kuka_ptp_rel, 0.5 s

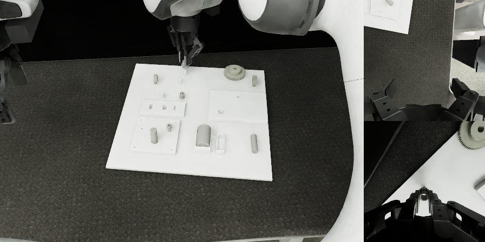R joints 10 47 7 -82 -6 128 29, 698 -53 67, -1 1 -100, -82 -57 0, 14. L joints 1 -40 1 -154 0 111 46, 323 255 296, -4 -1 -100, -100 -1 4, 85. Camera -124 14 706, 67 -4 -74, -8 -100 -1

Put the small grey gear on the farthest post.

R: PTP_REL {A1 -0.03, A2 0.56, A3 -0.02, A4 0.17, A5 -0.07, A6 0.37, A7 -0.01}
R: GRIP(0.3)
